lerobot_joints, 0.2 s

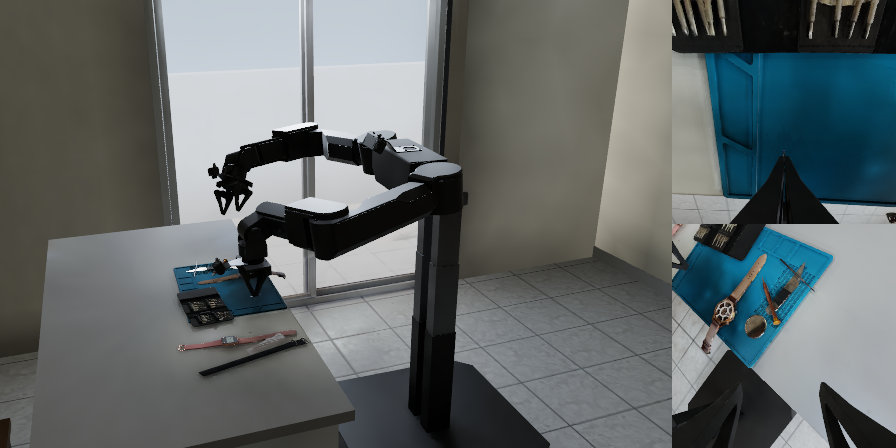R joints -78 69 81 -96 -106 12 56, 567 -284 134, 29 60 -75, 60 -72 -35, 62. L joints 85 -23 -96 92 112 73 -63, 583 105 33, -1 -1 -100, 10 -100 1, 1. Torso joints 120. Base. Camera 900 1685 805, -30 -89 -34, -95 32 0
{"right_j1.pos": -78.3, "right_j2.pos": 68.7, "right_j3.pos": 80.6, "right_j4.pos": -95.7, "right_j5.pos": -106.3, "right_j6.pos": 12.5, "right_j7.pos": 56.4, "right_grip.pos": 62, "left_j1.pos": 85.3, "left_j2.pos": -23.4, "left_j3.pos": -95.6, "left_j4.pos": 92.5, "left_j5.pos": 112.2, "left_j6.pos": 73.4, "left_j7.pos": -62.7, "left_grip.pos": 1, "t1.pos": 120.0, "forward.pos": 0.0, "left.pos": 0.0, "turn_left.pos": 0.0}

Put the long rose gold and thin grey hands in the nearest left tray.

{"right_j1.pos": -78.3, "right_j2.pos": 68.7, "right_j3.pos": 80.6, "right_j4.pos": -95.7, "right_j5.pos": -106.3, "right_j6.pos": 12.5, "right_j7.pos": 56.4, "right_grip.pos": 62, "left_j1.pos": 85.4, "left_j2.pos": -27.0, "left_j3.pos": -96.1, "left_j4.pos": 97.5, "left_j5.pos": 112.2, "left_j6.pos": 72.3, "left_j7.pos": -62.2, "left_grip.pos": 0, "t1.pos": 120.0, "forward.pos": 0.0, "left.pos": 0.0, "turn_left.pos": 0.0}
